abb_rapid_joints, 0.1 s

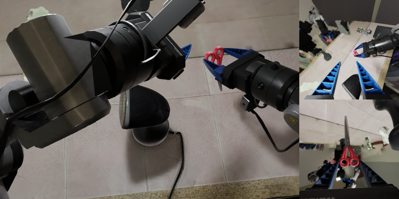R joints 52 -116 -62 -117 79 -23 -75, 502 -231 322, 73 42 -54, -44 89 10, 62. L joints -116 42 -36 -83 -96 -83 -106, 436 -99 527, 54 -60 -58, -81 -57 -17, 46. Camera 144 -16 983, 36 -4 -93, -11 -99 0
T_ROB_R: MoveAbsJ [52.0,-115.7,-62.2,-116.5,78.5,-22.9,-75.3], vmax, fine, tool0;
T_ROB_R: g_MoveTo 62.1;
T_ROB_L: MoveAbsJ [-115.5,42.1,-36.5,-82.7,-96.5,-83.3,-105.9], vmax, fine, tool0;
T_ROB_L: g_MoveTo 45.8;

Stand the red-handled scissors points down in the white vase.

T_ROB_R: MoveAbsJ [51.2,-116.1,-60.3,-118.8,74.8,-14.6,-83.5], vmax, fine, tool0;
T_ROB_R: g_MoveTo 21.2;
T_ROB_L: g_MoveTo 45.1;
